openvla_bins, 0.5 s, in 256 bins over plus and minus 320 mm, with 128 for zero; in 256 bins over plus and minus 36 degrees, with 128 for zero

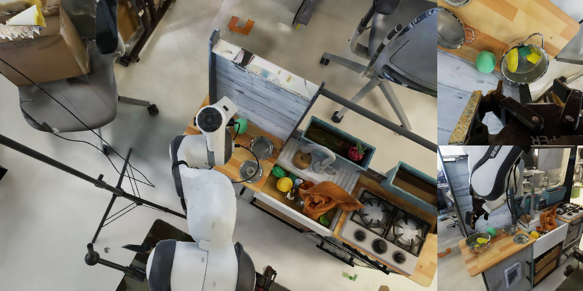R -13 -87 1222, 3 -5 100, -100 -4 2, 90. Camera 1311, 0 -27 -96

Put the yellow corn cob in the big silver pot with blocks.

128 128 128 128 128 128 254
